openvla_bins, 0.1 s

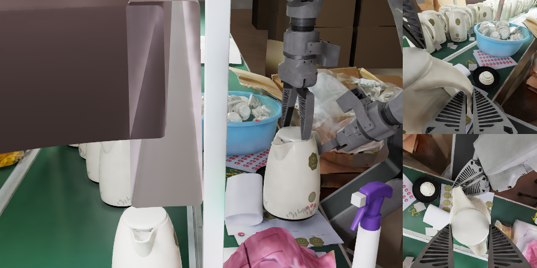R 228 -15 1211, 0 92 38, 36 36 -86, 78. L 296 51 1313, -54 40 75, 71 -26 65, 12. Camera 714, 0 -93 -38

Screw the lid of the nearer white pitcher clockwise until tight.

128 128 128 128 128 128 167 128 128 128 128 128 128 0
